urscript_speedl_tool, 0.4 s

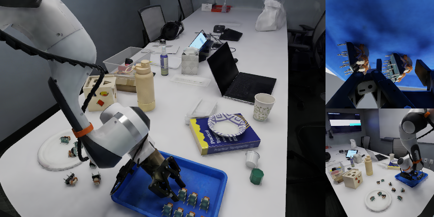R 30 613 421, 61 72 -34, 43 7 90, 54. Camera 641, -2 56 83, 100 4 0

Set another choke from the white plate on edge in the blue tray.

speedl(in_tool([-0.024, -0.009, -0.146, 0.06, 0.06, -0.30]), a=5)
rq_move(100)
